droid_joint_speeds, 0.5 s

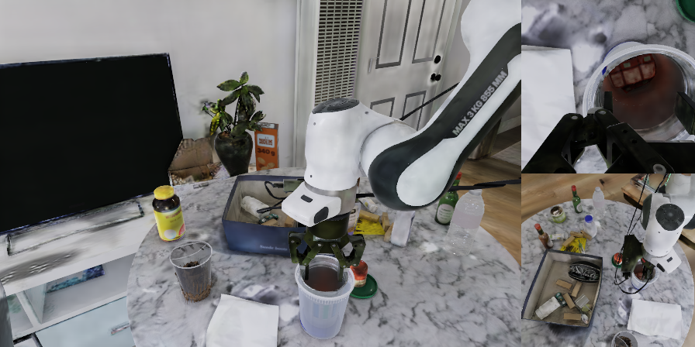R joints -15 28 35 -124 -30 146 -87, 513 209 133, 0 0 -100, -77 -63 0, 61. Camera 262 617 595, 64 -62 -45, -70 -71 -2

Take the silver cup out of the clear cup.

[0.06, 0.09, -0.08, 0.03, -0.08, 0.06, 0.05, 0.30]
